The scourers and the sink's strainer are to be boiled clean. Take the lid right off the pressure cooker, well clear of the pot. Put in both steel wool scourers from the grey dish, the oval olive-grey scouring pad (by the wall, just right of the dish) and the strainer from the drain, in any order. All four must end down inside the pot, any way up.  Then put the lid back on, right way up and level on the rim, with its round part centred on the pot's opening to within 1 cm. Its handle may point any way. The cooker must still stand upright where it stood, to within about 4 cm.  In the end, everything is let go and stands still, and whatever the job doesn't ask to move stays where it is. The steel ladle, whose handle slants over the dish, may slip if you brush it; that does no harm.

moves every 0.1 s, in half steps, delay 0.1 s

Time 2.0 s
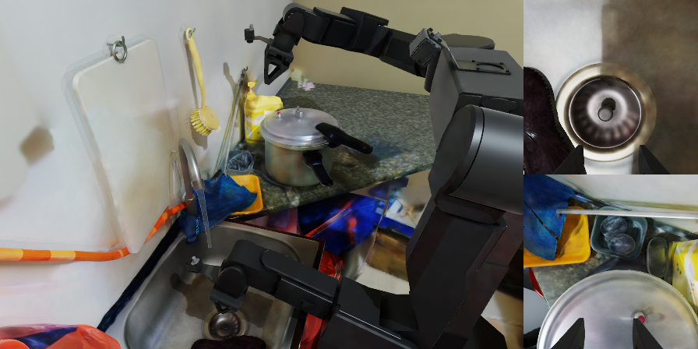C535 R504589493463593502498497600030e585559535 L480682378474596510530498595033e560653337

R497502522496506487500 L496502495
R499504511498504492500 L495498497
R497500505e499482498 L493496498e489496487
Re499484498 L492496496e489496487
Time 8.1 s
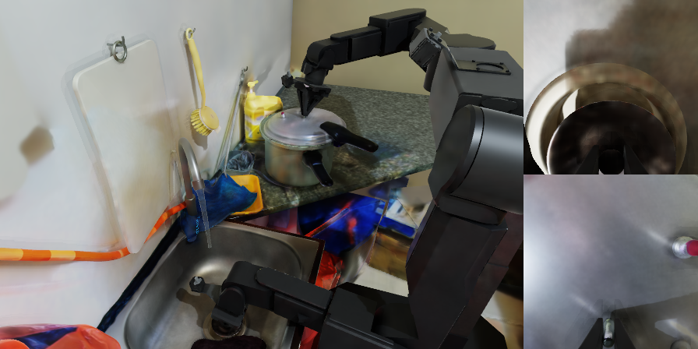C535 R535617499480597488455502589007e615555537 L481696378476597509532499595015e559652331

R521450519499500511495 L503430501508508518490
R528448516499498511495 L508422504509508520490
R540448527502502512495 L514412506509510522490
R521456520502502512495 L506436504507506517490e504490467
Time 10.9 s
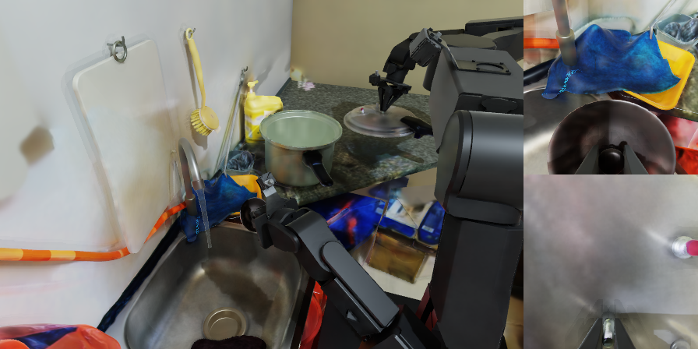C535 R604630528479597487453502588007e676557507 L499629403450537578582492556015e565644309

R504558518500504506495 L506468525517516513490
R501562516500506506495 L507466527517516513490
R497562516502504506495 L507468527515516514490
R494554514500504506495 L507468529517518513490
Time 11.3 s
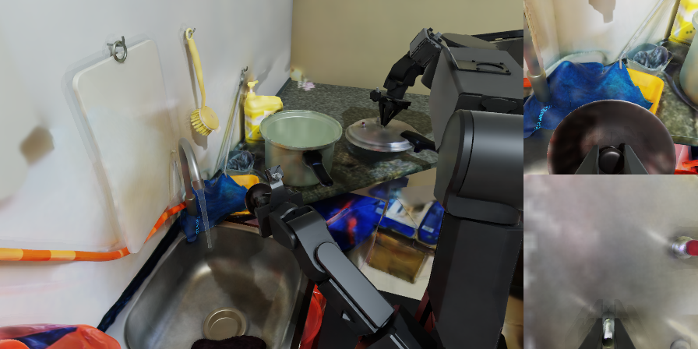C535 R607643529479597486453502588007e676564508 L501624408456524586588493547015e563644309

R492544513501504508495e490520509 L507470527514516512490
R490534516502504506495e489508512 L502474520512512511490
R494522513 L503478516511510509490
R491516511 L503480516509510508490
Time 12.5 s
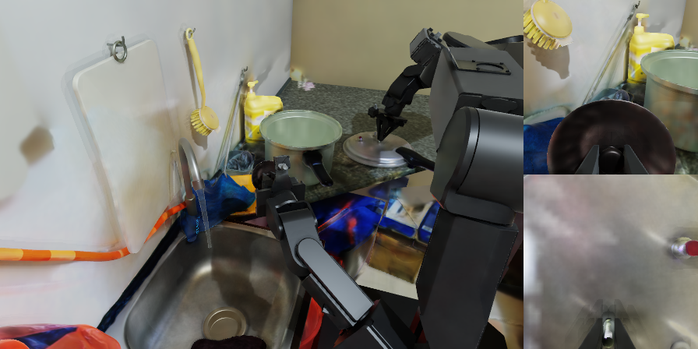C535 R606656530474596487455500589007e674569510 L505616418473502596596499527015e556644311

R499506509e489490512 L497490503
R498506507501500497523e489490512 L499490503
R501506508501500496523 L501490502
R502502506501498497518 L501490502
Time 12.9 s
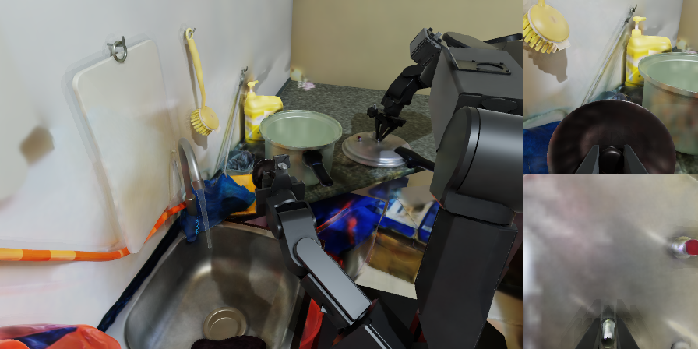C535 R606657530474596487455500590018e673568511 L505616418474502596596499526015e556644311

R495498510 L501490502
R495498512 L499492503
R494498508 L498494501
R496498506
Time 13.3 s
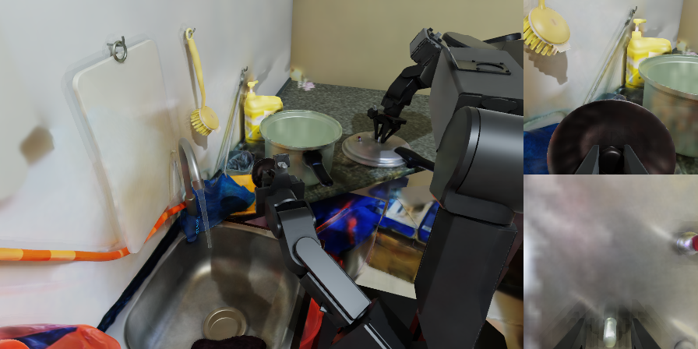C535 R606657531475596487455500589028e673568511 L504615418473501596596499527015e556644312

R497498503
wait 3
R497476499498500501500 L509494520507506502490
R495452497496498501500 L517490541515512501490
R488430495494494506540 L523488558518516498490
R486426490494490506540 L519494559518514496490
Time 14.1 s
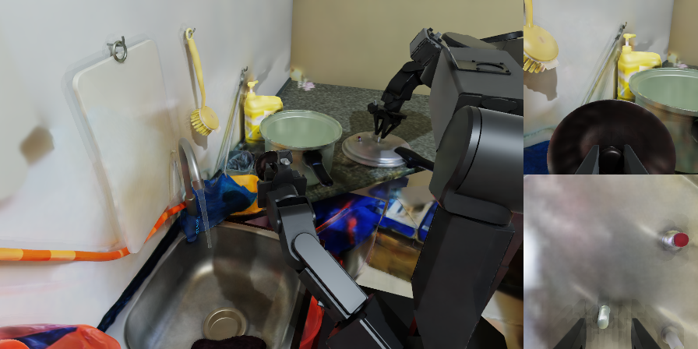C535 R606652532475596486454501589034e673565511 L507612423478493597598499522015e555646316

R484432490494490508529e499456498 L517494551516512499490
R481432485492488509509e494456502 L518494551516512499490
R483430478490486507500 L519494553516514499490
R476424485490484509500 L520494556516516499490
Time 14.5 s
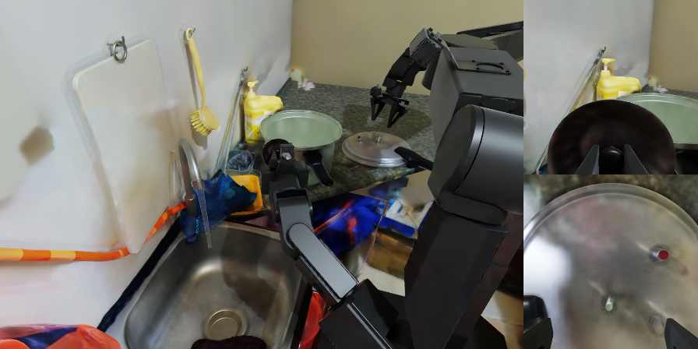C535 R604638530471593479449504586069e673558511 L511609433487480597599496512015e553649325

R484448488494490506500 L511498541510510499490
R482452491494490506500 L511498541510510499490
R478440484489488510500 L518494549516512499490
R472430490489486510500 L522492562518516498490
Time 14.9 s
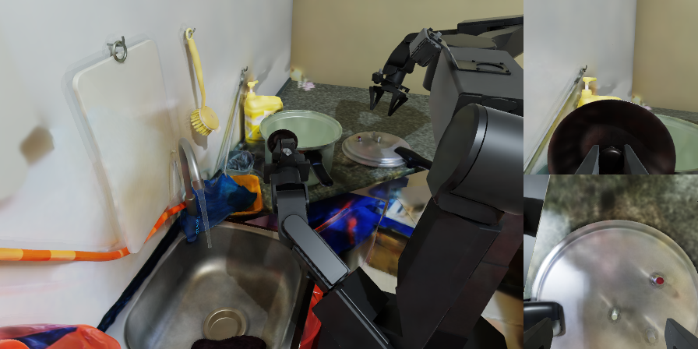C535 R599625527468589468440506579069e672554511 L515606443496467594600496503015e551650334

R484458495493492504500e484470509 L513498542510510497490
R478466490493494504531 L511500541510510499490
R467458477490488507531 L517494547516512499490
R451448472487484513519 L523492564516516499490
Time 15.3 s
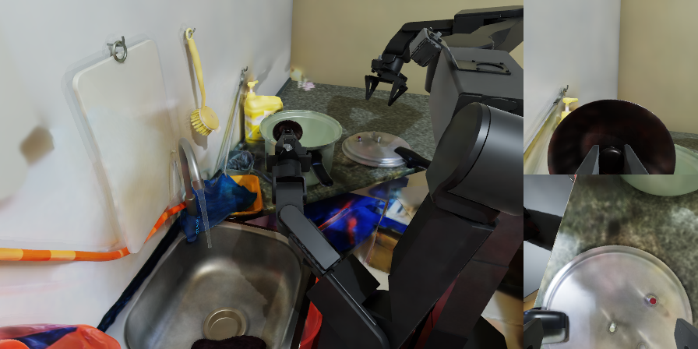C535 R594616524466585460434508575098e668549514 L518604451504457590600496494015e548651344

R447458471489484510500 L522492562516516499490
R446466469488486508500 L518496557516514499490
R442470464488484508500 L519498559516514497490
R462480472492488507500 L513500542510510497490
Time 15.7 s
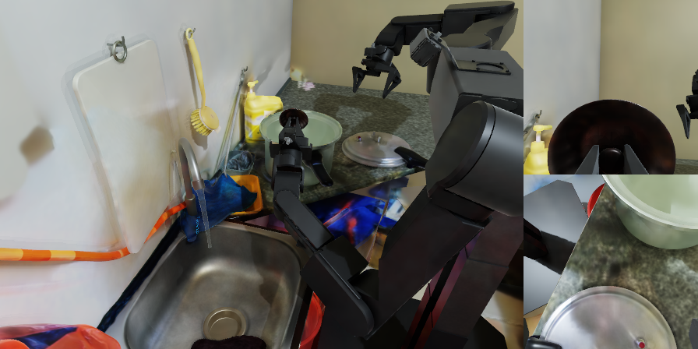C535 R584609519464579451427509568100e662548518 L522601461512446583599498485015e546650354

R461480471492488507500 L509502535506508498490e472486524
R451474465488488508500 L510500530508508499490e464484520
R438470457487482511500 L517502541507512502490
R458482467492486507500 L507508529504506501490
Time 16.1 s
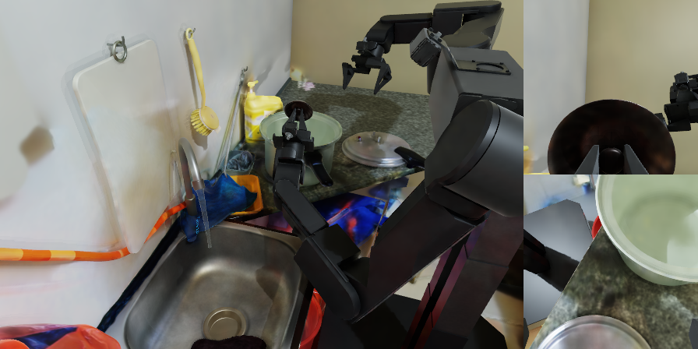C535 R575604514464574443421509561100e656548523 L525599467517439577598499478015e541648361

R460482469490488507500 L505506523502506499490
R452480461486488509500 L507502517502506499490e477488507
R437478455486484509500 L506500517504504501490e470484505
R458484467489488506500 L506502511
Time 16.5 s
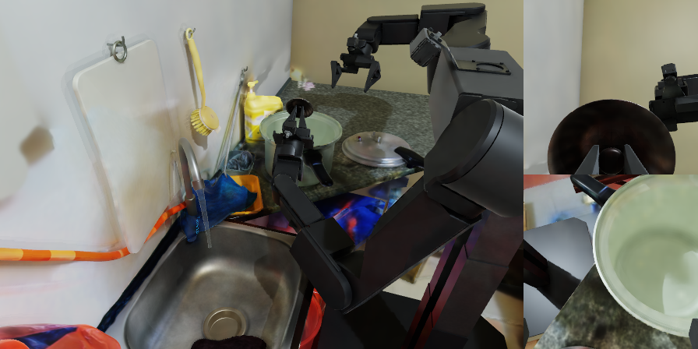C535 R563600507465566434415508552100e647551528 L528597472520435573597501474015e538646365

R459488471492488507500 L499512504
R450486468488488508500 L496512501
R435482460487484511500 L498510501e484492488
R453484471490490509500 L497510499e479490486
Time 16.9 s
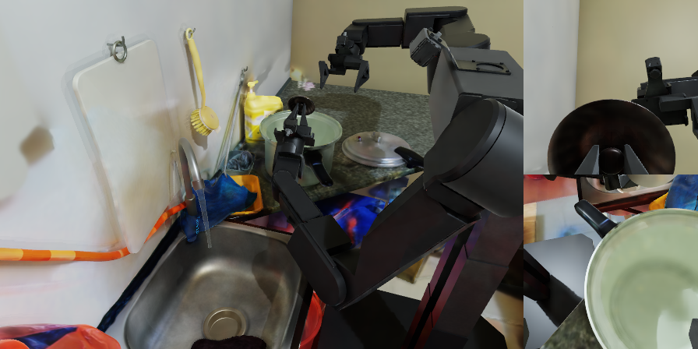C535 R554598501469560426410508543100e637554532 L527597473519434573597500475015e536645365

R455484477490492509500 L499510496
R447480473489490510500 L492506496
R434482465487484513500 L496500499
R452482474491488511500
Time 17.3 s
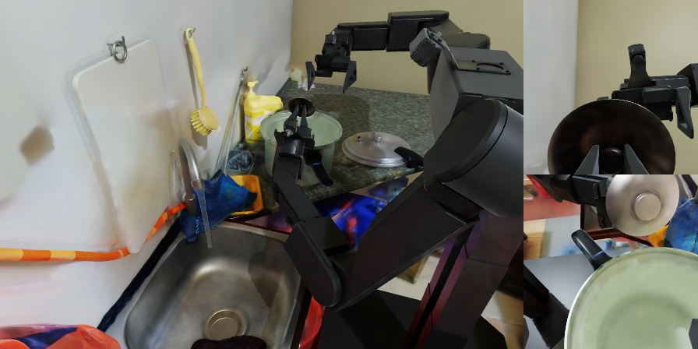C535 R544596494472551419407506536100e627557536 L528599473521436574596501473015e533644364

R462484485494494508500 Le480490492
R465486488494494508500 Le478488490
R463488484494492508500e462524506 L506504500
R470488485496494506500e468522504
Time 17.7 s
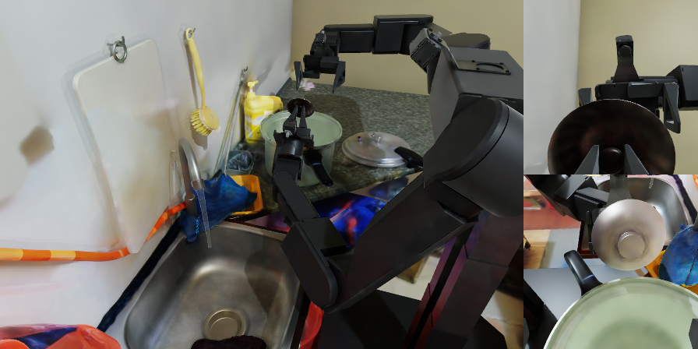C535 R537594492474548416405502531100e619559537 L527599473520436574597500474015e532643363

R481494487492498502500
R485496492494498502500
R487498492 Le484490495
R487498492496498501500 Le481490493
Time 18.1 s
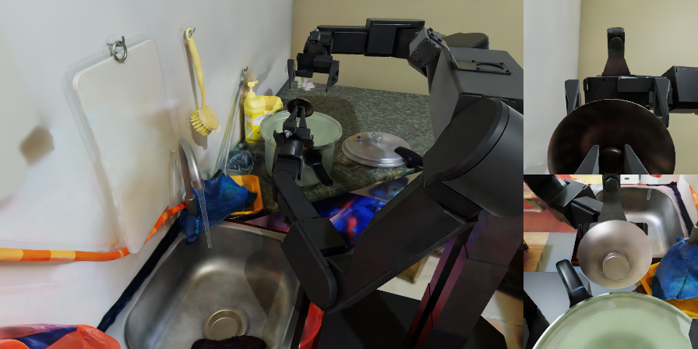C535 R533593489475545414404500529100e613562538 L527599473519435574597499474015e531642363

R489496493496496501500
R487496494494496502500 L495498497
R490496495 L497498497
R495496497
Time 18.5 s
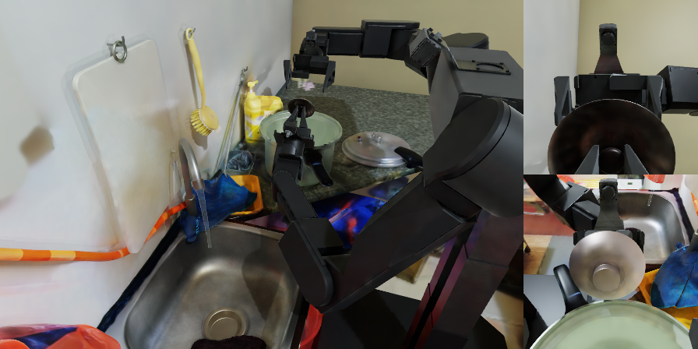C535 R531593488476543413404500526100e610563538 L528599473520436574596500474015e529642363

hold
hold
hold
hold
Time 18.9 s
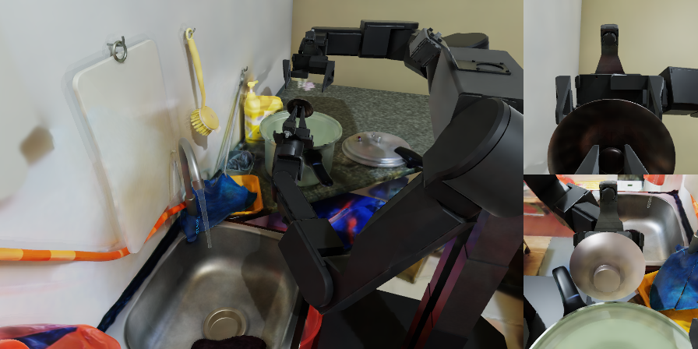C535 R530592488476543413404500526100e610564538 L527599473520436574597500474015e529641362

hold
hold
hold
R497510478500500500495
R492518456500500500495
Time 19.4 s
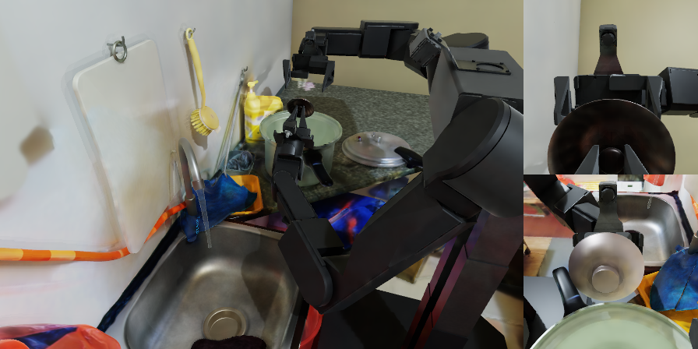C535 R529592488474542413404500529098e609564538 L527599473520436574597500474015e529641362

R503518457502494499492
R506514452500492500492
R500514460503496501493
R504518455503494501500
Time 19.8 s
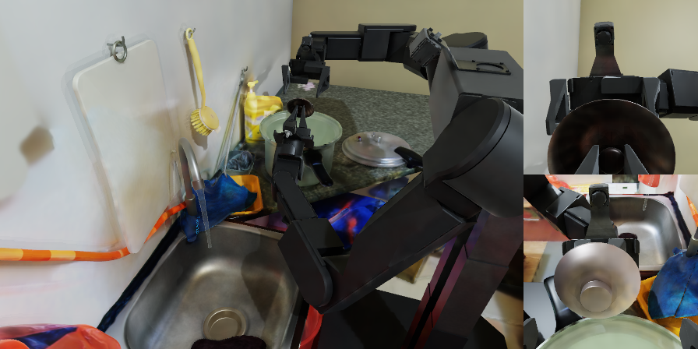C535 R527596481474542413404501529086e608566538 L527599473520436574597500474015e529641362

R503514457501494502500
R505510465500494500500
R506508473
R505506477
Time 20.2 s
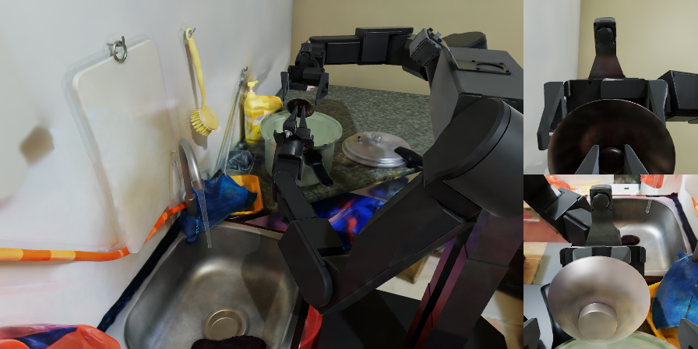C535 R527597477474542413404501528086e607567538 L527599473520436574597500474015e529641362

R505510477
R505512475
R507512475
R507508477
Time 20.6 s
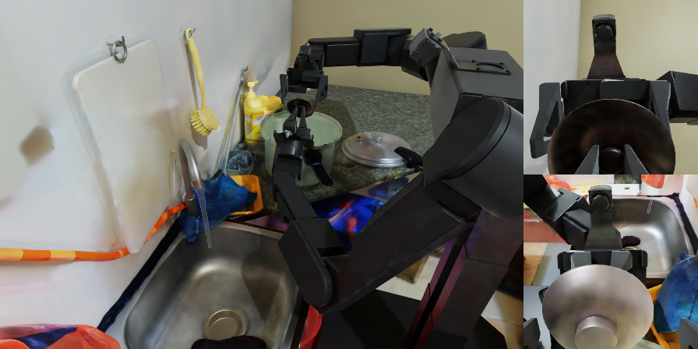C535 R526598474474542413404501528086e606568538 L527599473520436574597500474015e529641362

R509506482503496501495
R508504487503496501495
R508502491503496501492
R508500491501496502492
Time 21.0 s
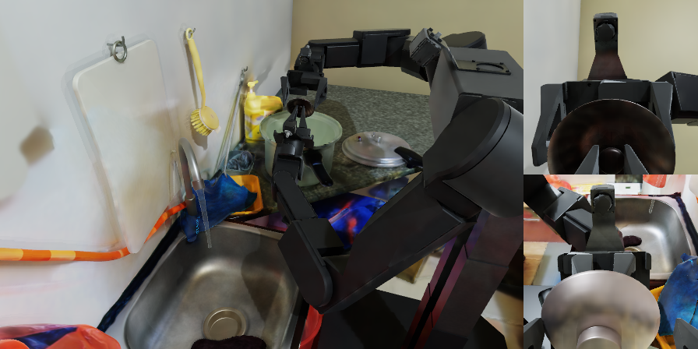C535 R526599473475542413404501528079e605569538 L527599473520436574597500474015e529641362

R506500492501496502492
R506502492503496501492
R506502492502498499492
R504500494500498500492
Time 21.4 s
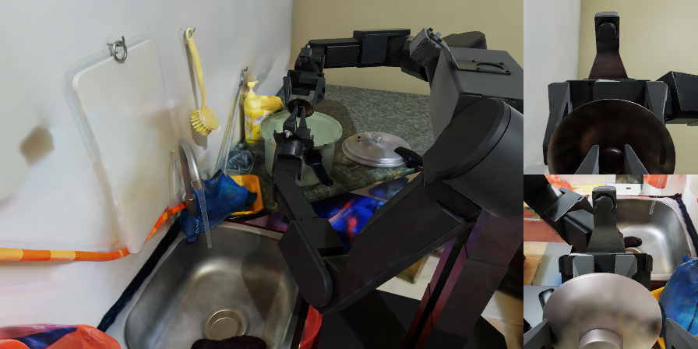C535 R526599472475542413404500527066e605569538 L527599473520436574597500474015e529641362

R502500499500498500492
R500502500500500500492
R496502501500502500492
R499502503500500500492
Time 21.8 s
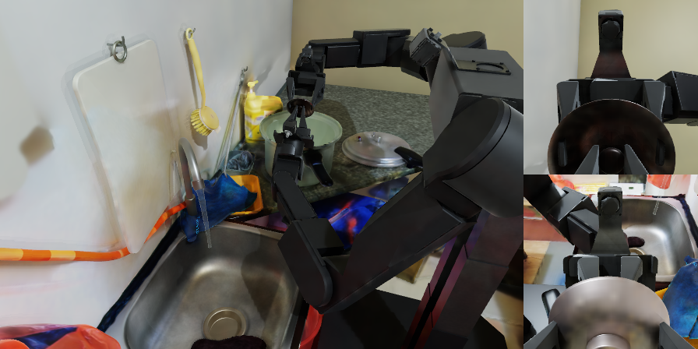C535 R527599471476542412404500526056e605569538 L527599473520436574597500474015e529641362

R501502502500500500495
R499500503500500500495
R498502501500500500506
hold
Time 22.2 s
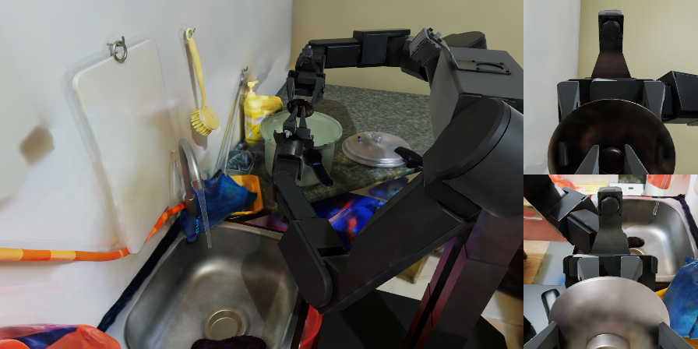C535 R527599471476542412404500526055e605569538 L527599473520436574597500474015e529641362

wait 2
L501500502500500500514
L501500502500500500511
L501500502500500500510
hold
R499498503
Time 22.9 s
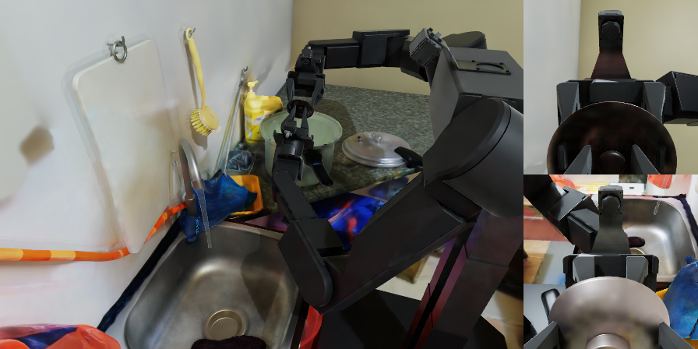C535 R527599471476542412403500526055e605569538 L527599473520436574597500474024e529641362

R501498502
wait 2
R504496513510502497500 L495514485
R507494523517502493500 L491526471
R507490529520504491500 L482540451494498500500
R508494539526510490500 L477546436490498501500
R508498531517508493500 L485532446494498500500
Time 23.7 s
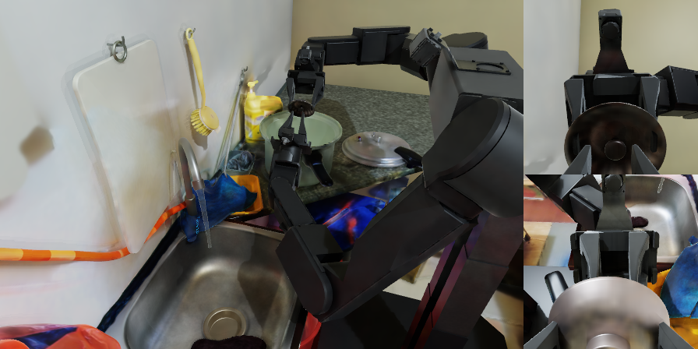C535 R528601475479554419404503527055e605566538 L525603467521437575597501474024e528641357

R512502524515508493500 L478520446494496500500
R512512524519510488500 L475510437492494501500
R516508524517510488500 L472512427490494501500
R515508520516508491500 L467514422488492502500
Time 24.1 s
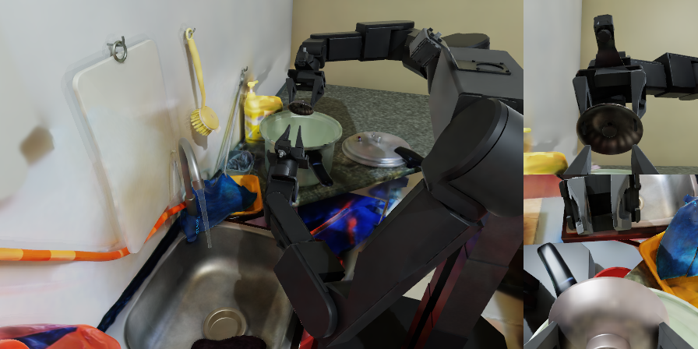C535 R528604481478566428407507535055e607563538 L522607457520442579597500475024e528641345

R516512518517508488500 L470508428486494502500
R516512518517510488500 L471502423486494502500
R514502510511506494500 L478502444490494503500
R514504512510506493500 L480504445490494503500
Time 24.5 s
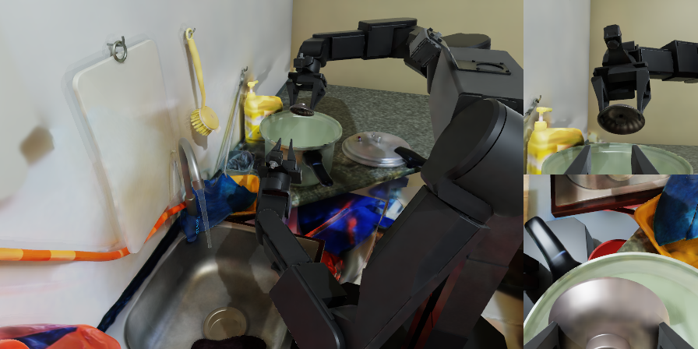C535 R529608485479575438410510543055e608561538 L516609444518450585598499479024e527638330

R514508517513508489500 L478504440488496502500
R514512518515510489500 L470506421486494502500
R514504510510506493500 L473506442490492503500
R514504510510504493500 L480504445490494503500
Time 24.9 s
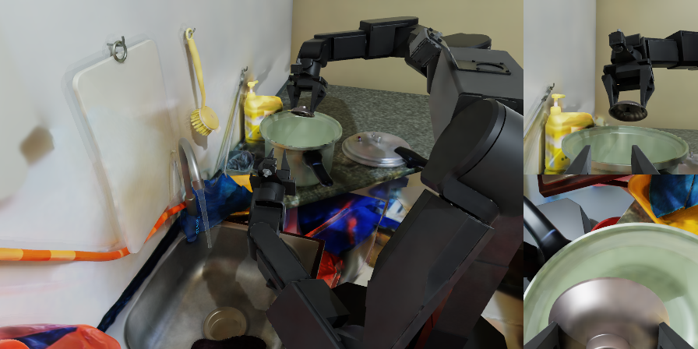C535 R531612489481582447414513549055e609561538 L511611433516458589598499482024e527633318

R514508517515508489500 L483502440488496502500
R515512520517510488500 L470506421484494503500
R513502508509506495500 L473506443489494504500
R515508514514508491500 L480504450490496501500e516480457
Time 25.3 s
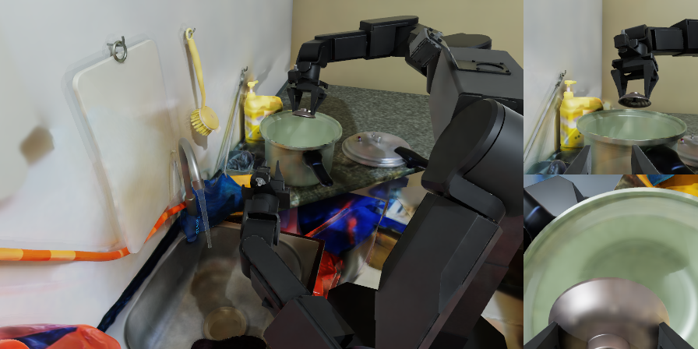C535 R532615492485588456418514556055e609560538 L506612422514466593599499485024e527627307

R517518526522512484500 L482502443488496502500e518474452
R516512516515508489500 L478504446490494503500
R514516517517508488500 L481504456490494503500
R514524525526512483500 L488502470494496500500
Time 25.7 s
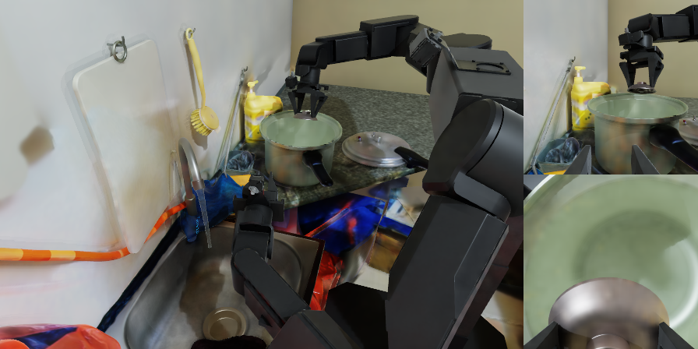C535 R534619496491594467425515564055e609560538 L503613413512473595599499487024e529621299

R512536519527512481500 L495500478
R509540510525512481500 L495502485
R506554494520508483500 L500498494
R506568487516504484500 L503498495
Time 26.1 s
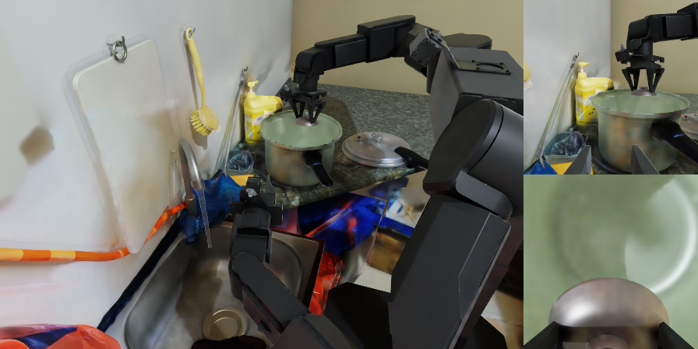C535 R535627503500599486436511576055e606560538 L502613411511475596599499488024e529620297

R512552486509500489500e463498497 L503498495
R512556484504498492500e467498496 L503500495
R504556494507498496500 L501500496
R499558492505498496500
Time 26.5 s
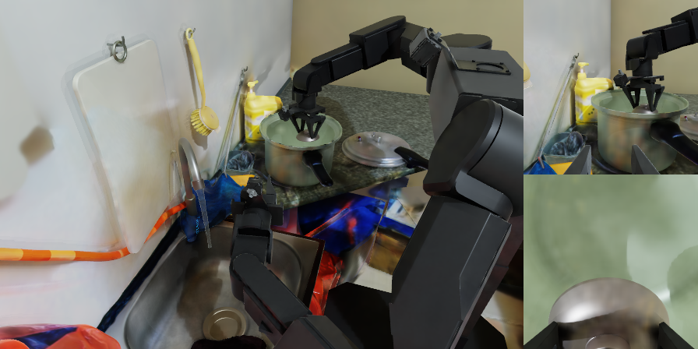C535 R536639502505600493439509579055e599563537 L502613410511475596599499488024e530620297

R506572492
R508580499
R506576500
R506566500
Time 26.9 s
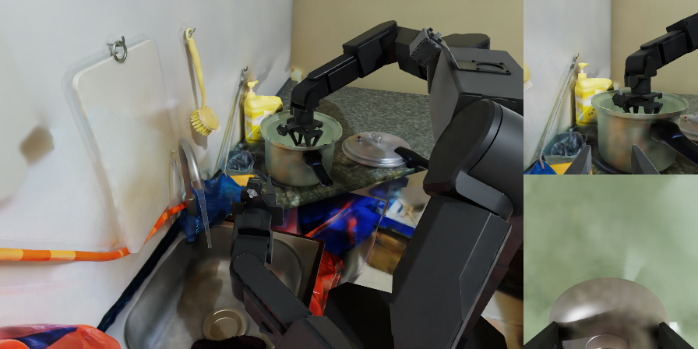C535 R536651501506600494439509578055e595566537 L502613410511475596599499488024e530620297

R506556500
R504544501
R504532501
R502522499
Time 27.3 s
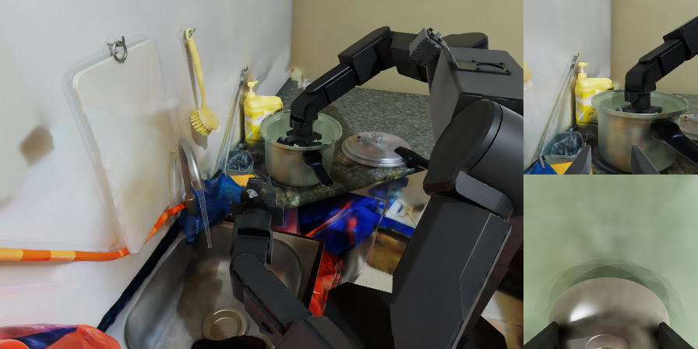C535 R536661501507600494439509579055e591570536 L502613410511475596599499488024e530620297

R502514499499500498528
R504510499499500498528
R502506499499500498519
R504504499
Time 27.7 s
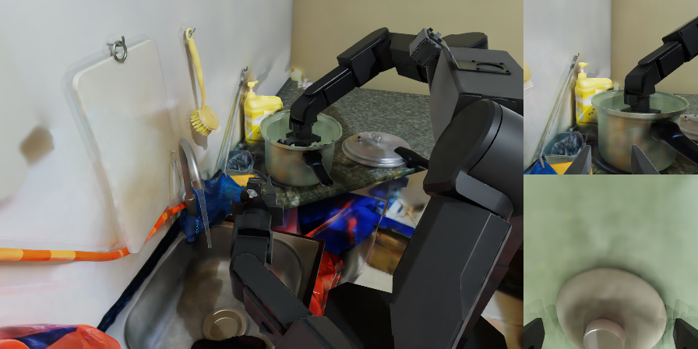C535 R536662502507600494439509579082e590571536 L502613410511475596599499488024e530620296

R503504497
R503504497
R503504497
R504492499503502495500
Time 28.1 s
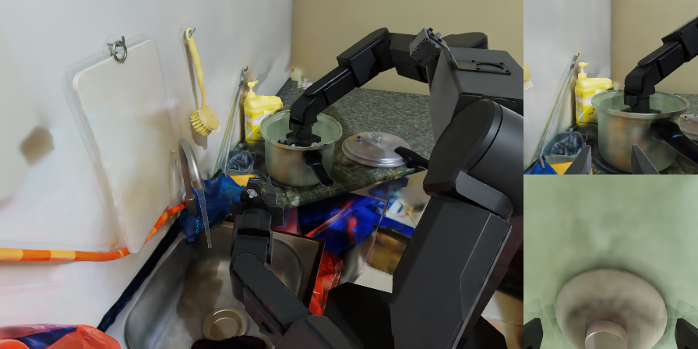C535 R536663502507600494439510579082e590571536 L502613410511475596599499488024e530620296

R506484498501504491500
R499478492498504494500
R496478495501502496500
R492474494501502496500
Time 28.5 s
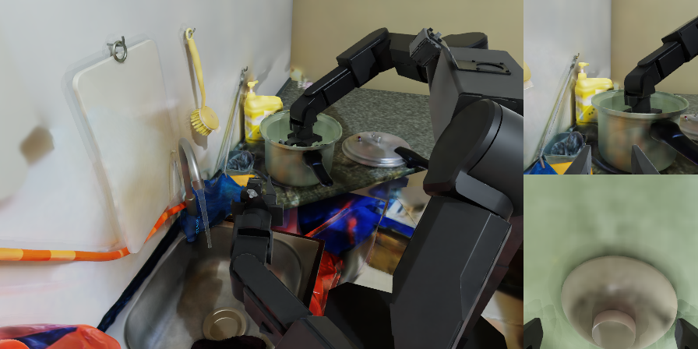C535 R539662502515599495443513581082e590571536 L502613410511475596599499488024e530620296

R489470491499502498500
R489470491499502498500
R491474492
R487480492
